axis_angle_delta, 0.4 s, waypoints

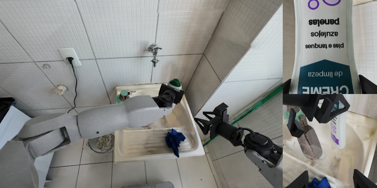R 397 -239 263, 78 39 -49, 44 -90 -2, 53. L 586 -162 232, 73 -47 -49, 54 84 0, 73. Base. Head -5 55. Camera 166 55 783, 59 -6 -81, -9 -100 1

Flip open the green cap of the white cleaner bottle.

right position: -1.5 4.3 5.7; rotation: 0.24 -0.38 0.89 9.2; gripper: 5.5
left position: -6.0 4.7 -0.1; rotation: 0.03 -0.02 -1.00 16.0; gripper: 3.2
base: 0.0 0.0 0.0
